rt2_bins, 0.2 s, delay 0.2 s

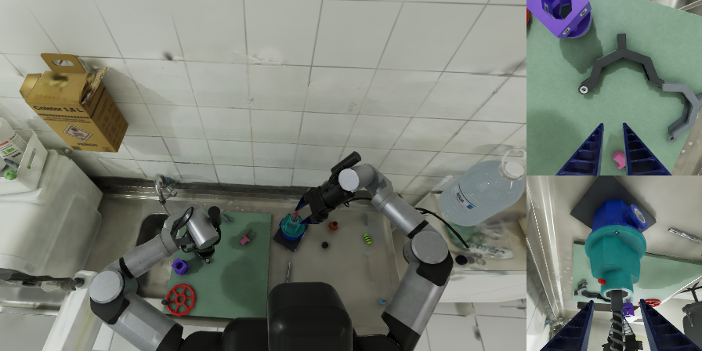R 428 -78 185, -9 50 -86, -98 -19 -1, 51. L 351 263 111, 6 13 -99, 98 16 8, 23. Camera 58 50 1170, 48 0 -88, -2 -100 -1

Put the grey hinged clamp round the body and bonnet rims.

0 128 128 128 128 128 128 129 128 135 125 130 130 128 198
